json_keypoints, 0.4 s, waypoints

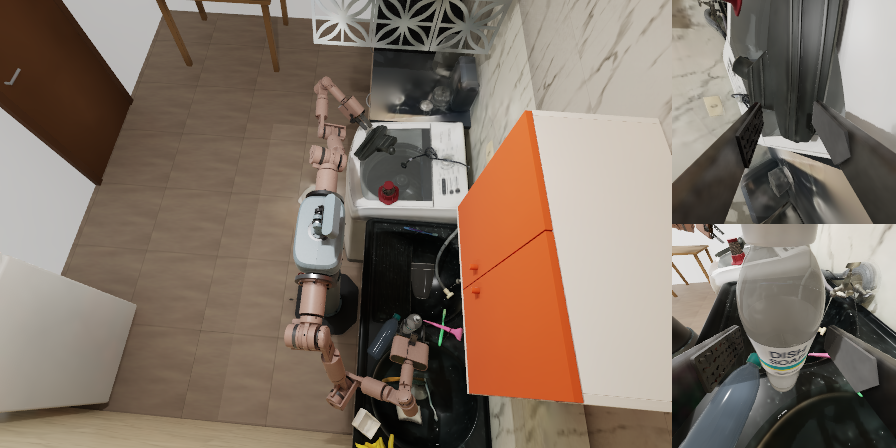R 429 -272 167, 19 87 -46, 98 -21 0, 81. L 169 801 145, 73 -41 -54, -44 32 -84, 49. Camera 112 -526 1826, -4 39 -92, 100 9 0
{"right": {"points": [406.4, -376.1, 222.5, 379.2, -261.3, 167.1, 478.4, -282.5, 167.3]}, "left": {"points": [80.6, 850.4, 209.9, 153.6, 811.8, 116.1, 184.0, 790.0, 174.4]}}

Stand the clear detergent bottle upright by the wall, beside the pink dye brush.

{"right": {"points": [407.8, -361.0, 214.1, 386.4, -247.4, 159.5, 473.1, -265.6, 159.4]}, "left": {"points": [79.3, 849.6, 206.2, 152.1, 810.6, 112.3, 183.1, 789.2, 171.4]}}
